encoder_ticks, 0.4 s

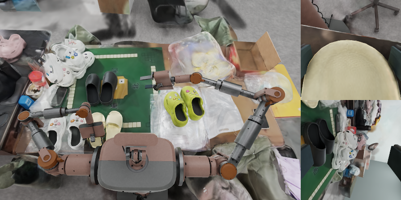R joints 26 59 -13 -100 -22 -23 38, 450 -17 1061, 9 94 -32, 0 32 95, 77. L joints 9 46 -2 -126 -115 90 89, 181 301 727, -53 -9 -84, -17 99 0, 78. Camera -141 -40 1900, 49 -1 -87, 1 -100 2
2341,2724,1905,906,1802,1783,2485,77,2148,2570,2024,618,737,3073,3057,78

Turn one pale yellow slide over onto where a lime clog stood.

2341,2724,1906,906,1802,1783,2485,78,2151,2570,2020,617,744,3074,3054,58
